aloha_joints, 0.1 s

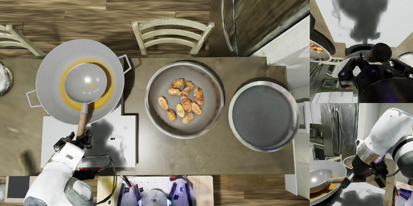R joints 2 -31 40 -147 3 147 34, 406 303 225, 49 4 -87, -10 100 -1, 61. Camera 454 -13 1011, 10 1 -99, -1 -100 -1
[0.029, -0.537, 0.690, -2.562, 0.045, 2.567, 0.599, 0.69]

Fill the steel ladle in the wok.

[-0.004, -0.534, 0.720, -2.547, 0.016, 2.553, 0.629, 0.22]
